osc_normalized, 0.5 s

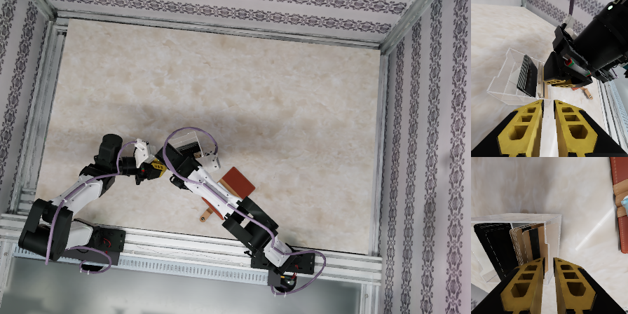R 253 28 47, 22 11 -97, -87 -43 -24, 11. L 247 101 85, 18 -88 -43, -86 -36 37, 13. Camera 55 -150 1451, 18 2 -98, 11 -99 0

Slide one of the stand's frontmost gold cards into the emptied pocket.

[-0.002, -0.002, -0.008, 0.000, 0.000, 0.000, 0.74, 0.000, 0.000, 0.000, 0.000, 0.000, 0.000, 0.71]
